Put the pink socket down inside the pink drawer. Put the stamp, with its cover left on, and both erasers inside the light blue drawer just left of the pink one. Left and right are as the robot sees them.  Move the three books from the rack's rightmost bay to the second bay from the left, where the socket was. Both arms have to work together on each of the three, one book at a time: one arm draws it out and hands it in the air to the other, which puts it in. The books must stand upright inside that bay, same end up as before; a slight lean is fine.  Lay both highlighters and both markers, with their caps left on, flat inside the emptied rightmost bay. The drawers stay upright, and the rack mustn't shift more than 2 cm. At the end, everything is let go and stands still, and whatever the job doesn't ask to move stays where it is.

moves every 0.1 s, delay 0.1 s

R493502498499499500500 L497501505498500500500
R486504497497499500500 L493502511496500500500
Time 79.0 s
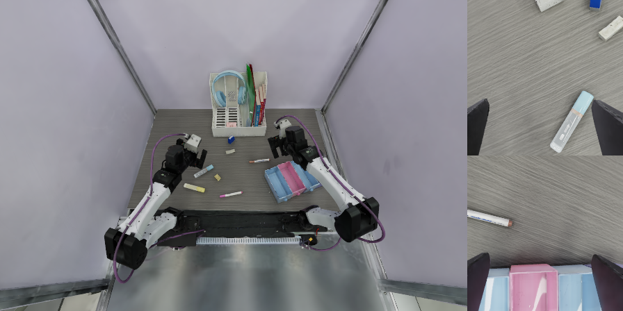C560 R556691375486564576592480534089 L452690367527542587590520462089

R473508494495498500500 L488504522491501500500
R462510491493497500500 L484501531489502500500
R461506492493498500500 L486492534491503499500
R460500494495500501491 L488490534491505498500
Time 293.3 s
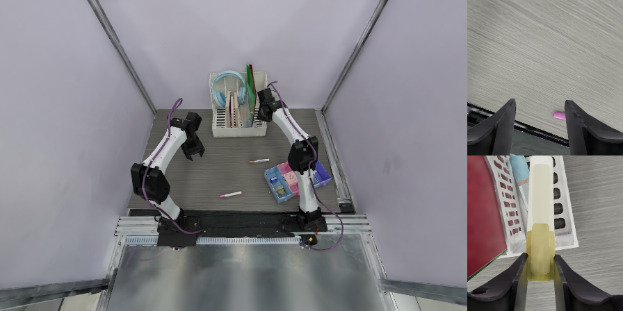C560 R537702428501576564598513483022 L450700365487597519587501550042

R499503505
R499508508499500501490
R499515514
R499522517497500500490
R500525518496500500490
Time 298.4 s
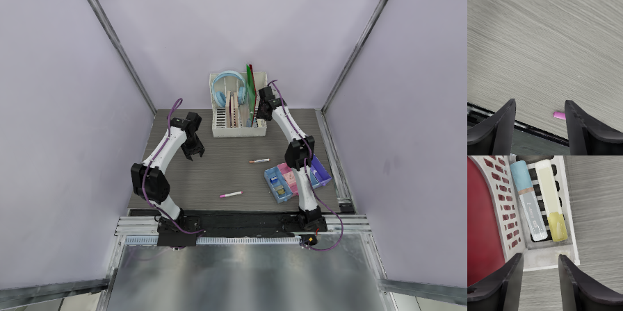C560 R538705433499578562598514484032 L450700365487597519587502550042

R498478454501509498500
R499489461501514498500
R504506467498520498500
R508519470495525498500
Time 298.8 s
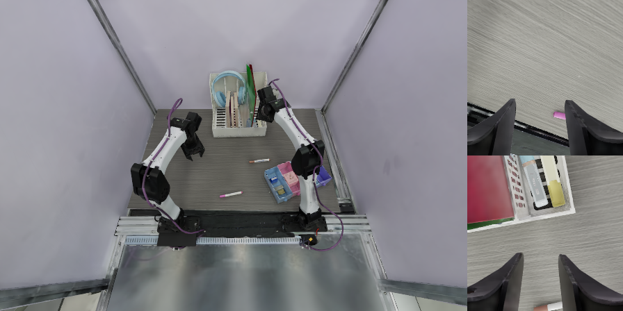C560 R536691418502576564597513480032 L450700365487597519587502550042

R511526469493528498500
R513528468492530498500
R514527466492531499500
R514525465493531499500
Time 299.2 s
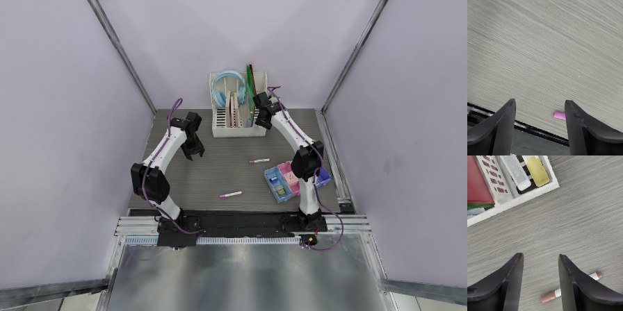C560 R538696411516580558591511459032 L450700365487597519587502550042

R515527464492531499500
R515528463492531498500
R515527463492531499500
R515530463492530498500
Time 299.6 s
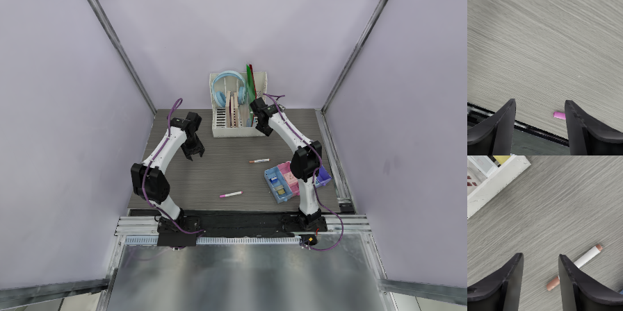C560 R540701404526584548579510439032 L450700365487597519587502550042

R515532462491530499500
R515533462491530499500
R514533463492530499504
R512533464492530500500
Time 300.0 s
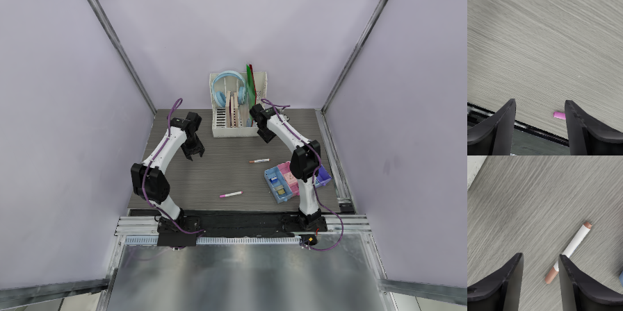C560 R543708395535588533557508418032 L450700365487597519587502550042

R511534464491530501500
R509534465491529502500
R508537468491527502500
R508537472492525501500
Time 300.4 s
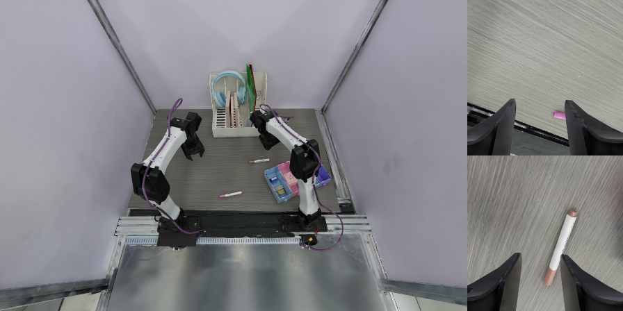C560 R545715388538591519535506406035 L450700365487597519587502550042

R508532477493520500500
R508530482494516499500
R507528486494511499500
R507528488495509498500
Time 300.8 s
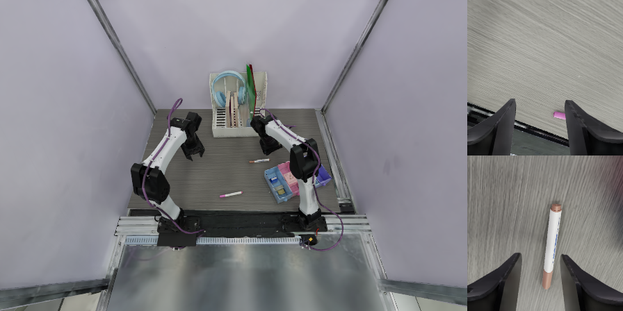C560 R545721384537592511519504402035 L450700365487597519587502550042

R507527490495507498500
R507527489495506497500
R507524490494505497500
R507525490494504496500
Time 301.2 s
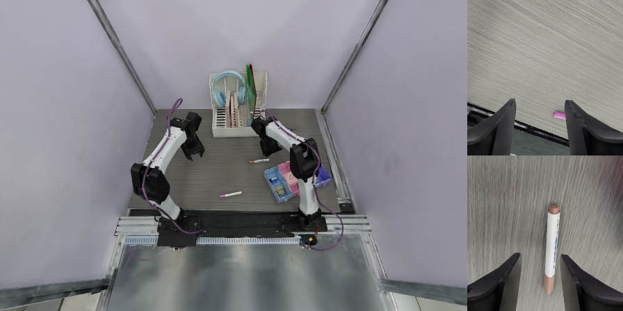C560 R545724383535593509515504401035 L450700365487597519587502550042

R507526490494504496500
R507527489494503496500
R508526488493503495500
R508524488493503495500
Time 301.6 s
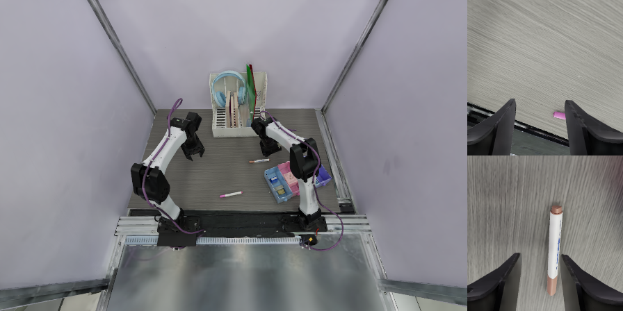C560 R544725384535593510514505401035 L450700365487597519587502550042

R508522488493503495500
R508521489494503495500
R508520488494503495500
R507519489494502496500
